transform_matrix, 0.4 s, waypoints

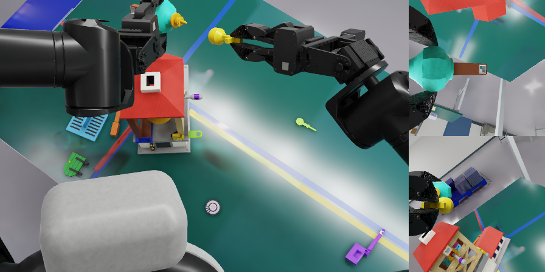R 498 -147 409, 42 72 -54, -73 -8 -68, 10. L 563 8 377, 76 -15 -63, 64 6 76, 69. Camera 78 -111 1114, 29 2 -96, 6 -100 0
right matrix: 0.534 -0.732 0.424 0.498 -0.686 -0.081 0.723 -0.147 -0.495 -0.677 -0.545 0.409; gripper: 0.010
left matrix: 0.079 0.643 0.762 0.563 0.987 0.055 -0.149 0.008 -0.138 0.764 -0.630 0.377; gripper: 0.069

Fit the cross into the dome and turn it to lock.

right matrix: 0.747 -0.492 0.448 0.493 -0.604 -0.220 0.766 -0.118 -0.278 -0.843 -0.461 0.435; gripper: 0.000
left matrix: 0.080 0.642 0.762 0.563 0.987 0.057 -0.151 0.008 -0.140 0.764 -0.629 0.377; gripper: 0.027
